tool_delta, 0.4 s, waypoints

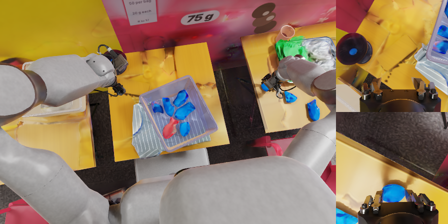R 549 1114 410, 10 99 8, -62 0 79, 45. L -225 882 331, -3 98 20, 66 17 -74, 68. Camera 1129, 0 97 23, 100 0 0

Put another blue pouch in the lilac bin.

R498500478500500500481 L500500500500500500501
